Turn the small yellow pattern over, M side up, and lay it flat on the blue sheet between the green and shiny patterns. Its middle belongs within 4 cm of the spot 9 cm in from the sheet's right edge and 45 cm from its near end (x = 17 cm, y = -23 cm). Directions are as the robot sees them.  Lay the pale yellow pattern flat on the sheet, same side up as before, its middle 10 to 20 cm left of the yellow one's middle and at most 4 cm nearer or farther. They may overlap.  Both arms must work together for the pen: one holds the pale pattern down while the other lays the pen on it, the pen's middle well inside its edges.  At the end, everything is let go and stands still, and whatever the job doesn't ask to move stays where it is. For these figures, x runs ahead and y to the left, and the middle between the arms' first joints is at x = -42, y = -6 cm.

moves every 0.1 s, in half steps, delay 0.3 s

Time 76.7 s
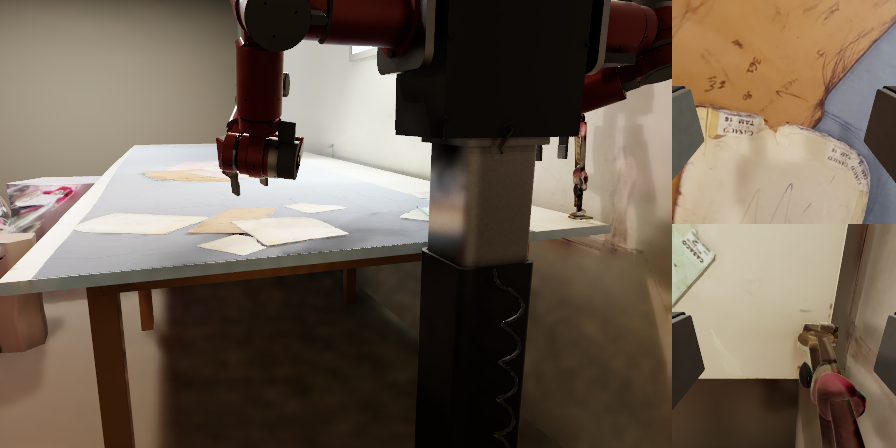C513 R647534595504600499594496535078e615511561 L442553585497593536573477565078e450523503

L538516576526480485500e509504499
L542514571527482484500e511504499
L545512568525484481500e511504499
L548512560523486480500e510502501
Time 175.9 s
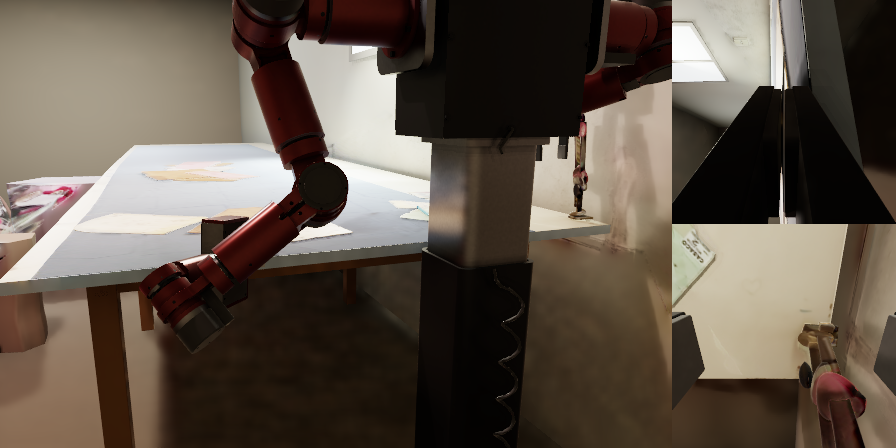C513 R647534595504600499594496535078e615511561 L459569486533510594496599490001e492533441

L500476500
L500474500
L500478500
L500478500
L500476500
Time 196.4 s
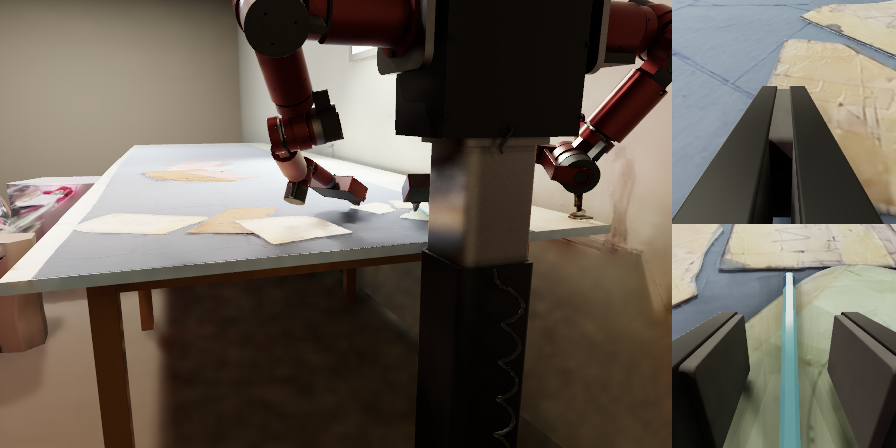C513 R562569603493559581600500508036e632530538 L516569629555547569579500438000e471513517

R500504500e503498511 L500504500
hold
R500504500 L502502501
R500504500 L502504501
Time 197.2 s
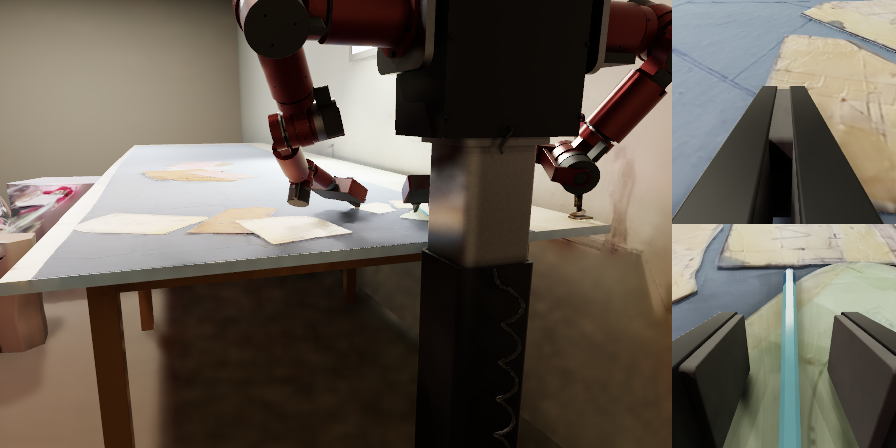C513 R562569604493558581600500508035e632529539 L516570630555547569579500438000e472512519

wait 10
R500502500 L501504498
R500504500 L501504498
hold
hold
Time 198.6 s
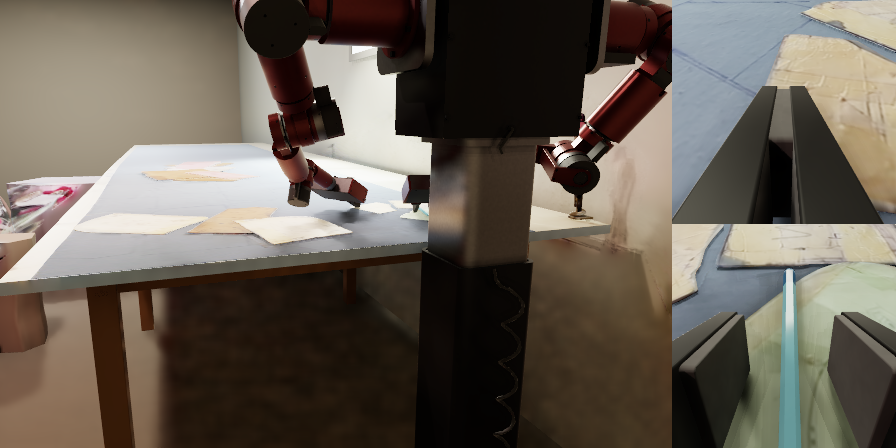C513 R562569604493558581600500508035e632529539 L516570630555547570579500438000e472512519

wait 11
R501502498500500500465
R501502498500500500465
R501502498498500499482
R501500498498500499495
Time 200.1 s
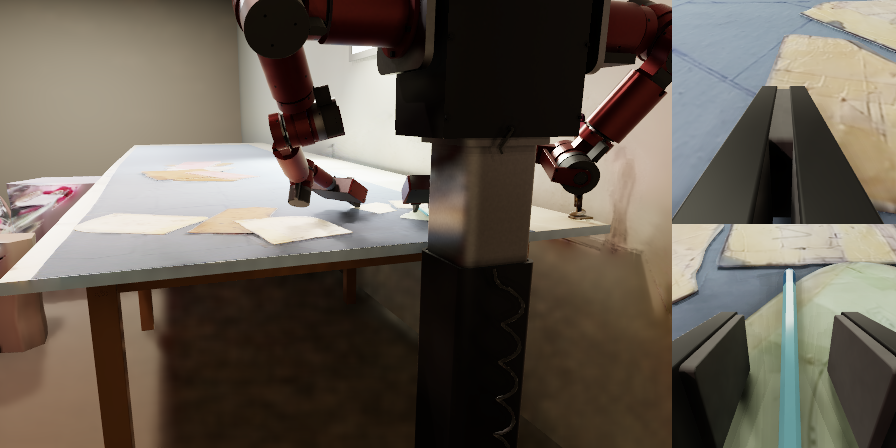C513 R562569604493558581600500508019e632529539 L516570630555547570579500438000e472512519

R501498498500500500495
R500500500500500500495
R500488500
R500476500
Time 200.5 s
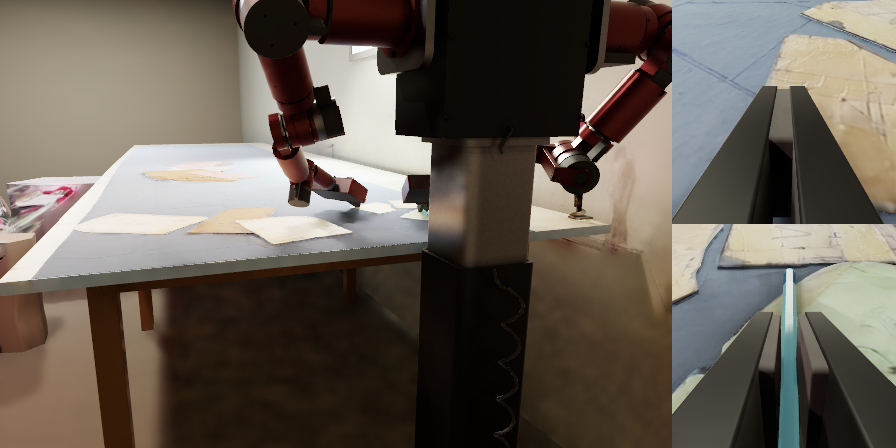C513 R562569603493559581600500508006e632529539 L516570630555547570579500438000e472512519

R498472499
R498470499
R497478501
R497480501
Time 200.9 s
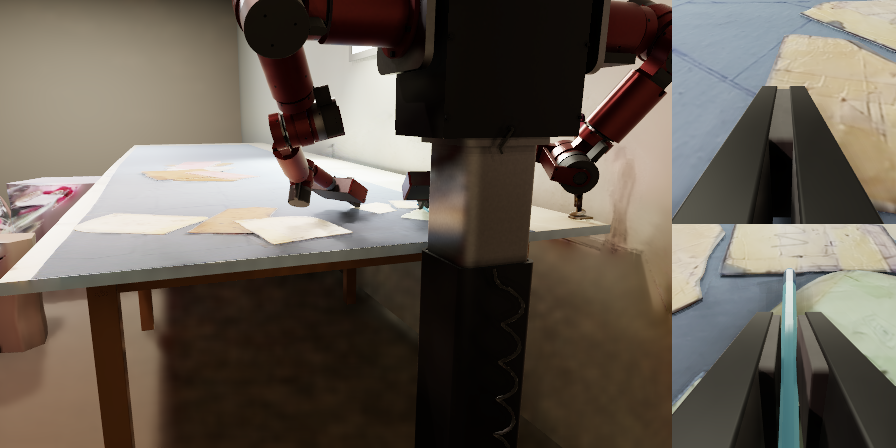C513 R562566603494559581600500508006e632529540 L516570630555547570579500438000e472512519

R500474500
R500474500
R498486499
R498496499
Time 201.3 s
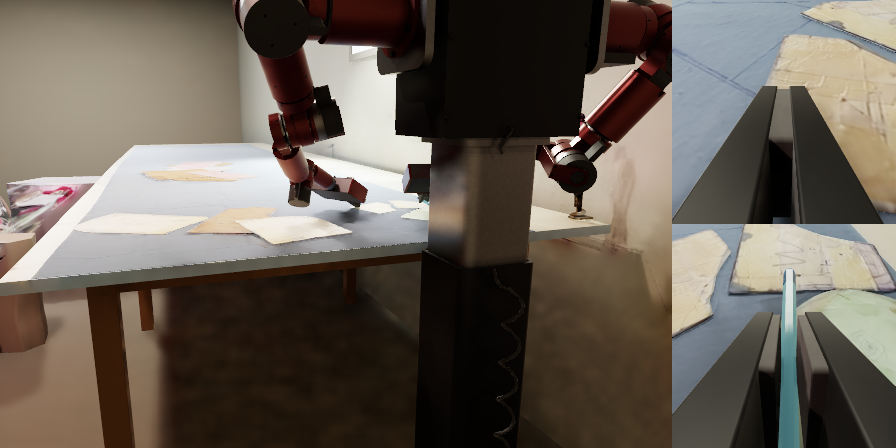C513 R562562603494559581600500508006e632529540 L516570630555547570579500438000e472512519

hold
hold
hold
hold
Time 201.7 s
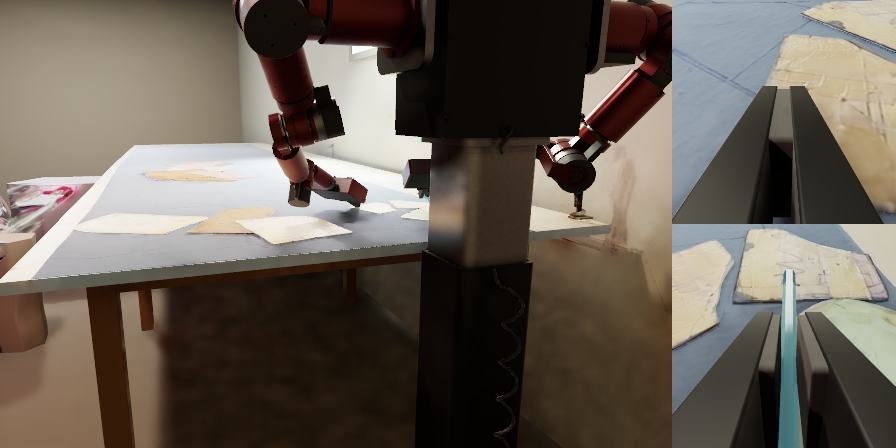C513 R562559603493559581600500508006e631528541 L516570630555547570579500438000e472512519

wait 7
R496500505500496500495e500500500
R485504514497490497495e497498503
R473510525494484494495e492496506
R459512535493476496495e490494505
R449514538493472496495e490494505
R445512539495470496495e485492506
R441506539496466501495e485494506
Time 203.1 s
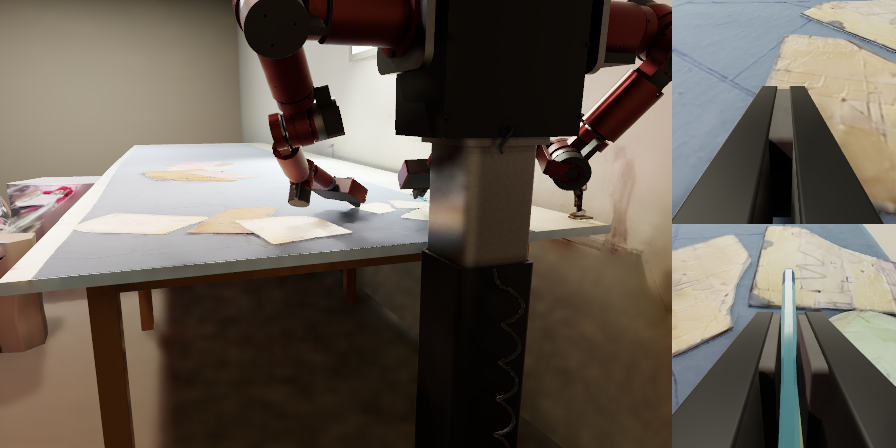C513 R555561608484562577597497522006e630528541 L516570630555547570579500438000e472512519

R442504536499466504495e487494506
R444500530502470507495e486494504
R450496524502474507495e486492504
R458494518504480506495e486494504
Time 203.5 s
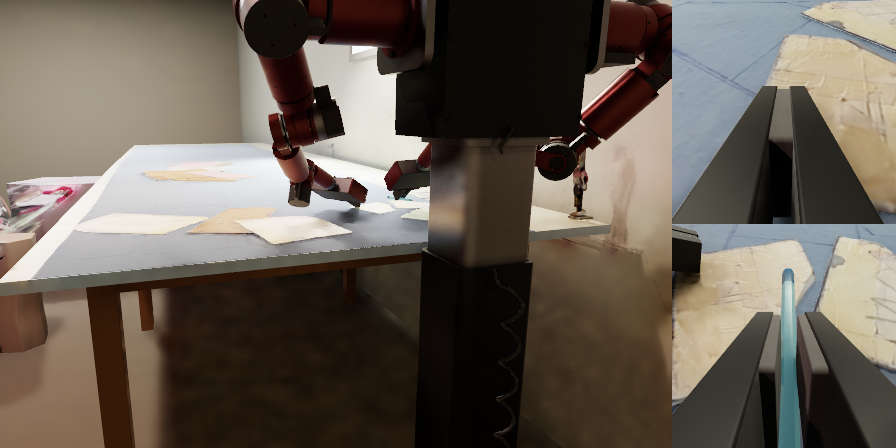C513 R544562616468564570590497544006e628527542 L516570630555547570579500438000e472512519

R470494513504486506495e491496501
R483496507501492504495e494498500
R495498503e497498501
hold
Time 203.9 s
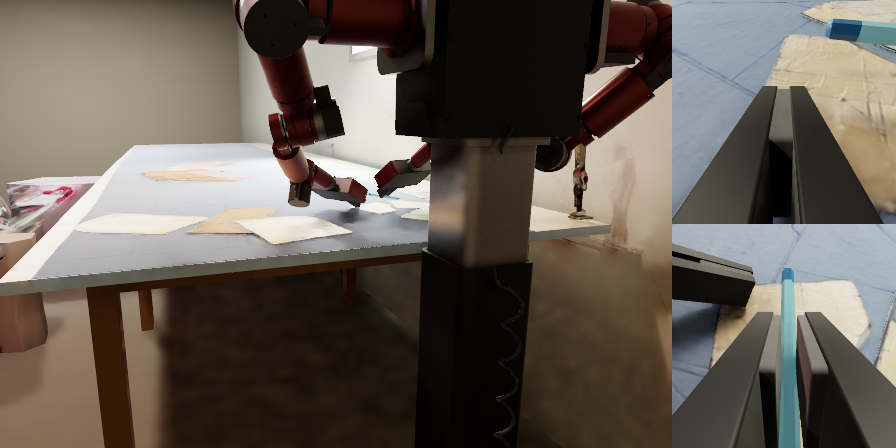C513 R533561621452560564580499560006e625526543 L516570630555547570579500438000e472512519

hold
hold
hold
hold
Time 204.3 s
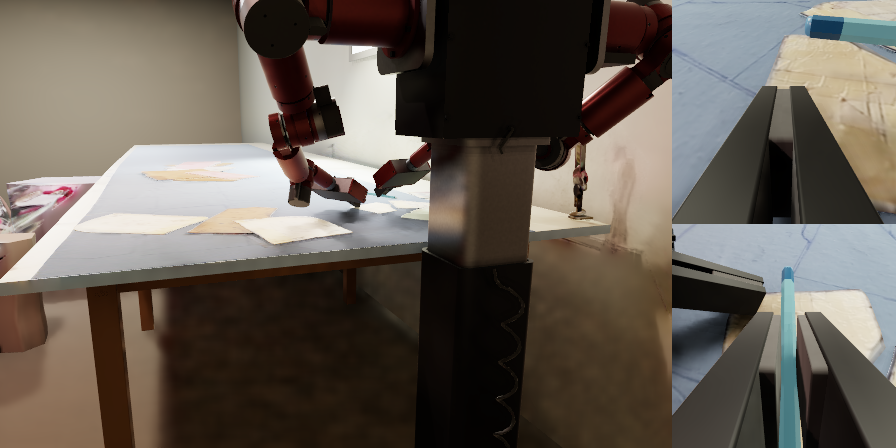C513 R532561621450559563578500562006e625525543 L516570630555547570579500438000e472511519

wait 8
R500508500
R500514500 L501504498
R500516500 L501504498
R500514500 L501504498
R500510500 L501504498
R502510501 L501504498
R502510501e494502487 L501504498
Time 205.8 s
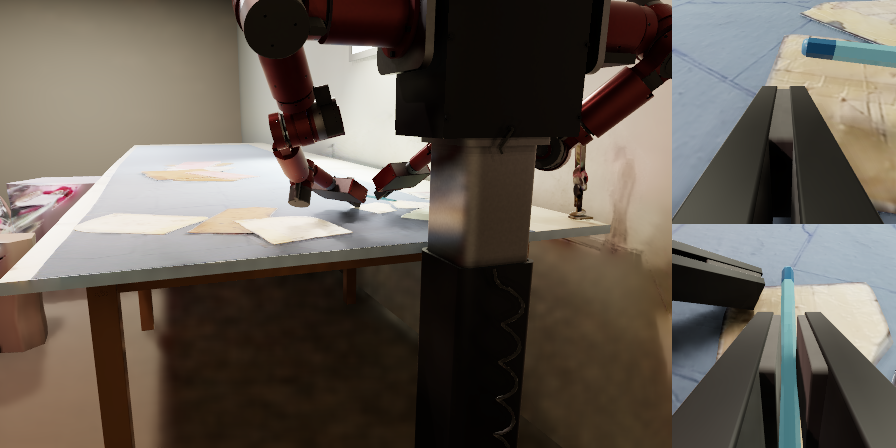C513 R532563621449559563578500562006e625525543 L516570630555547570579500438000e472511519

R500510500e492500487 L501504498
R497508497 L501504498
R501508498 L501504496
R501508498 L501504496
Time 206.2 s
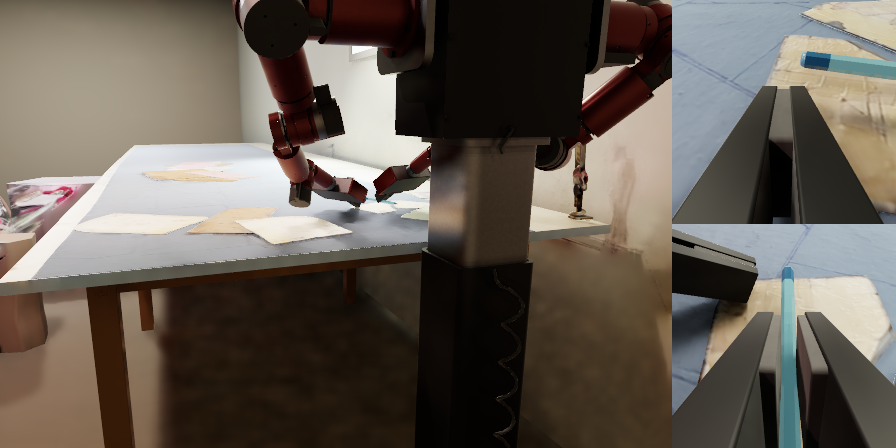C513 R532566622450559563578500562006e625526542 L516570630555547570579500438000e472511519

R500506500 L501504498
R500506500 L501504498
R500506500 L501504498
L501504498
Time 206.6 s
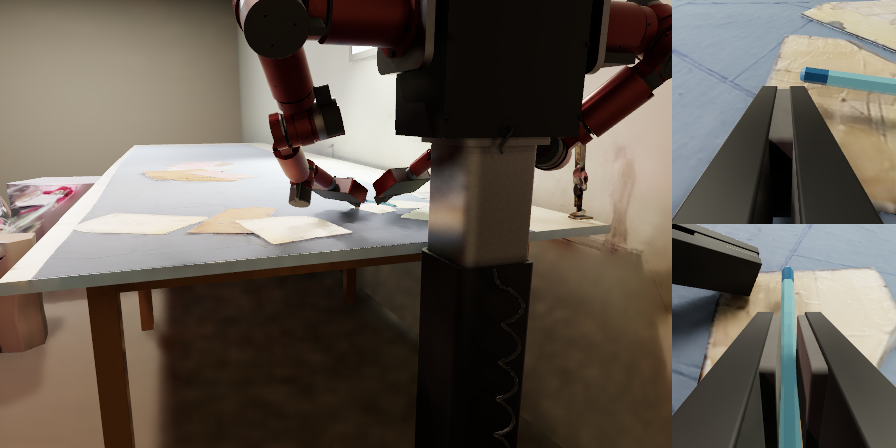C513 R532567621450559563578500562006e624526542 L516570630555547570579500438000e472511519

R500504500 L501504498
R500504500 L501504498
R500504500 L501504496
R500506500 L501504496
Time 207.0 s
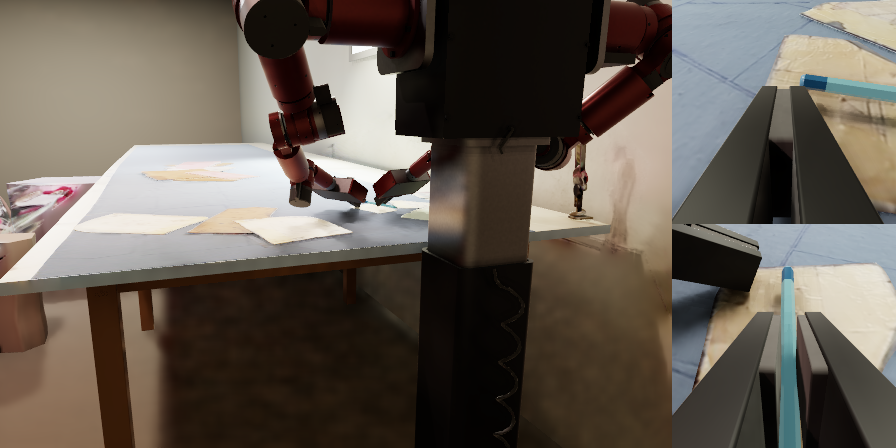C513 R532568621450559563578500562006e624526542 L517570630555547570579500438000e472511519

R500506500 L499504497
R500504500 L499504497
R500504500 L501504498
R500504500 L501504498
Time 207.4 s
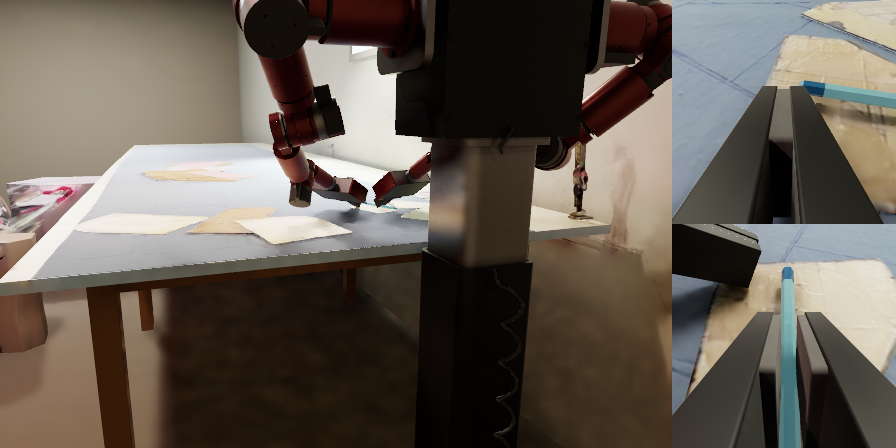C513 R532569621450559563578500562006e624526542 L517570630555547570579500438000e472511519

L501504498
L501504498
L501504498
L501504496
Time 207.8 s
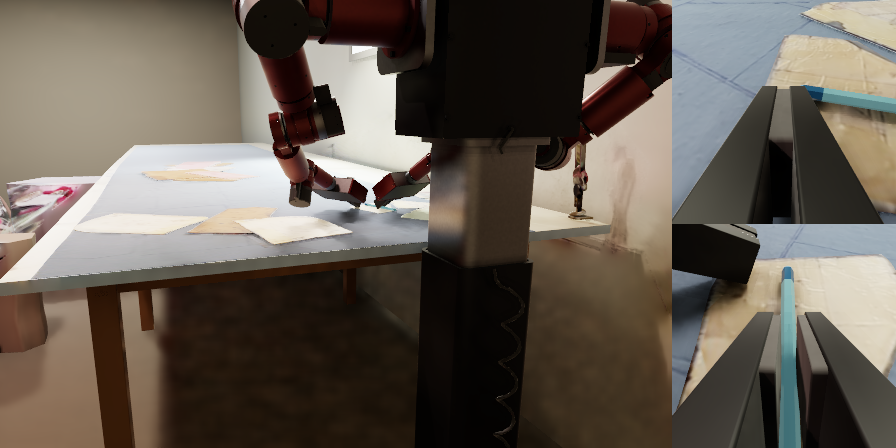C513 R532570621450559563578500562006e624526542 L517570630555547570579500438000e472511519

L501504496
L499504497
L499504497
L501504498
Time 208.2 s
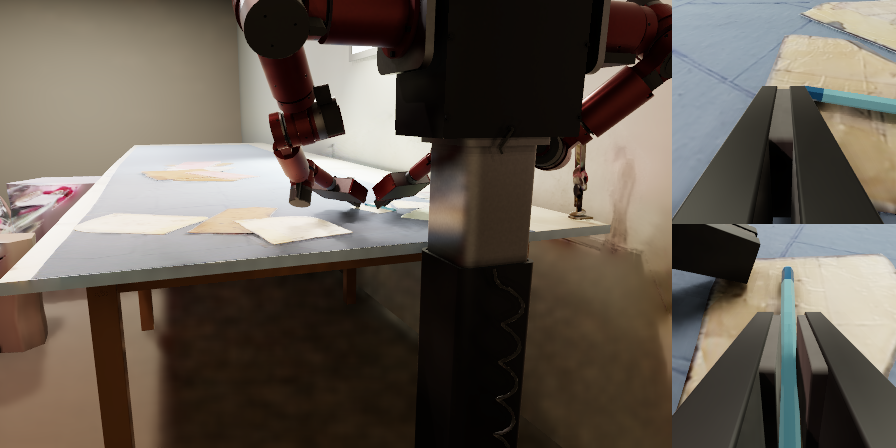C513 R532570621450559563578500562006e624526542 L517570630555547570579501438000e472511519

L501504498
L501504498
L501504498
L501504498
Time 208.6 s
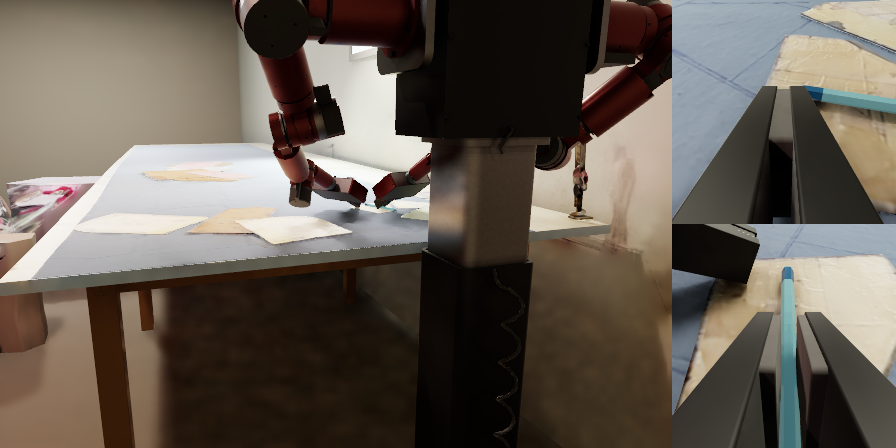C513 R532570621450559563578500562006e624526542 L517570630555547570579500438000e472511519

L501504498
L501504498
L499504496
R500500500500500500521 L499504496
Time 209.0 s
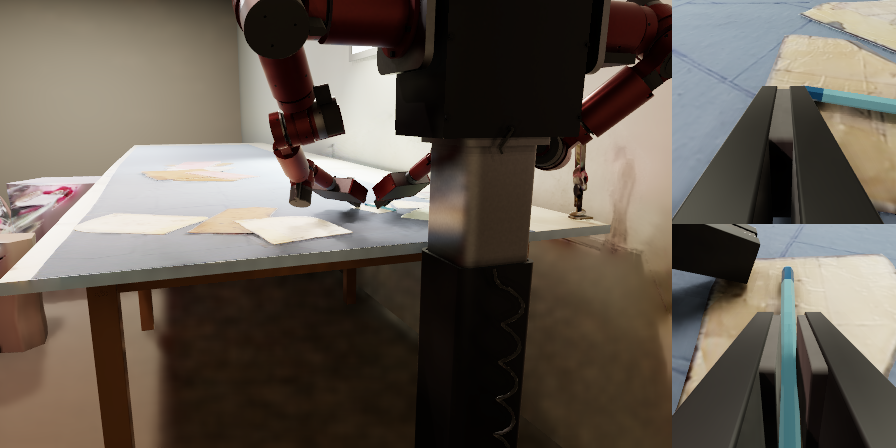C513 R532570621450559563578500562006e624526542 L517570630555547570579500438000e472511519

R500500500500500500521 L501504498e499494504
R500502500500500500510 L501504498
hold
L501504498
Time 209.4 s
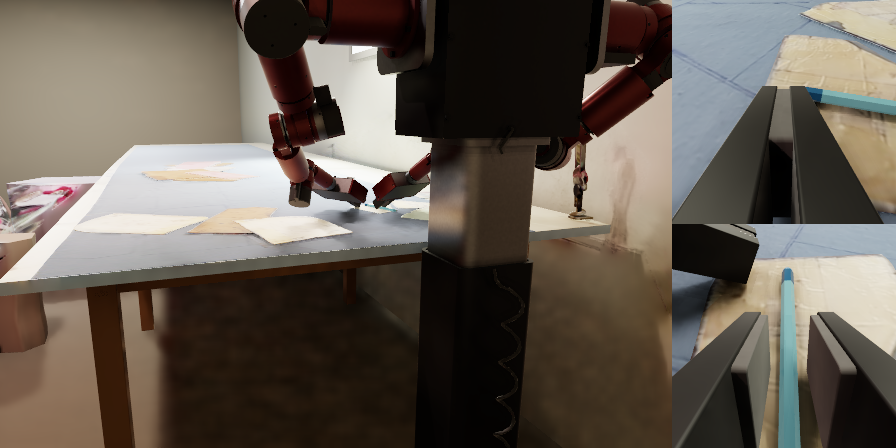C513 R532570621450559563578500562027e624526542 L517570630555547570579500438000e472511519

L501504498
L501504498
L501504498
R500490500 L501504498
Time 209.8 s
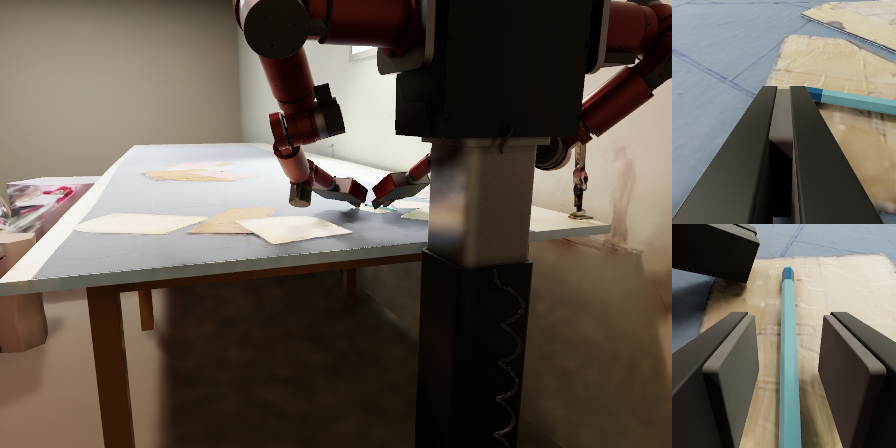C513 R532570621450559563578500562027e624526542 L517570630555547570579500438000e472511519

R500482500 L501504498
R500484500 L501504498
R501486498 L499504496
R501486498 L499504496
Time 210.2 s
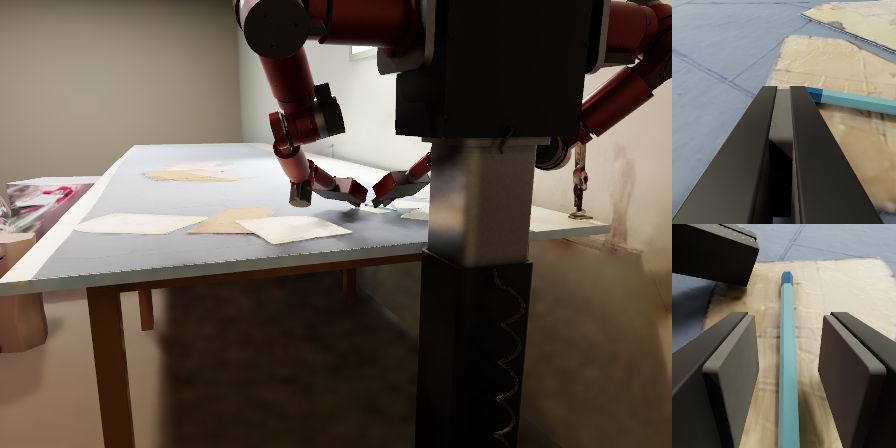C513 R532568622450559563578500562027e624526542 L517570630555547570579500438000e472511519

R501486498 L501504498
R501488498 L501504498
R501484496 L501492498
R504478495 L501482498
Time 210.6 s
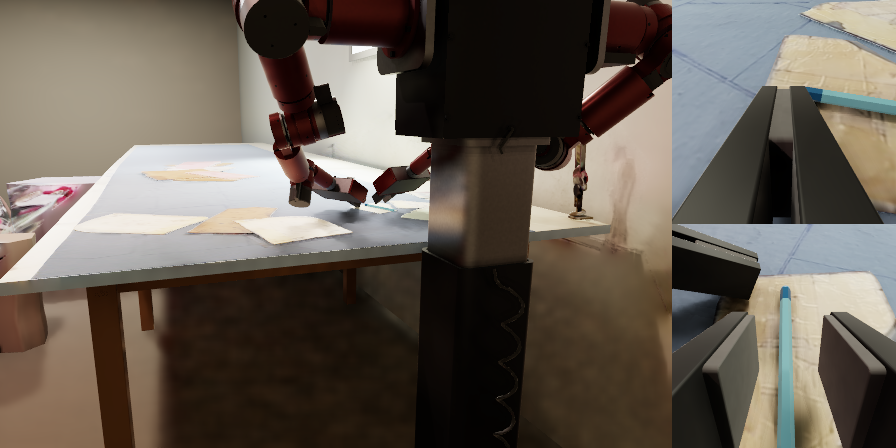C513 R532566621450559563578500562027e624526541 L517570630555547570579500438000e472512519

R504476495 L497478497
R502474494 L495478496
R501486496 L497490497
hold
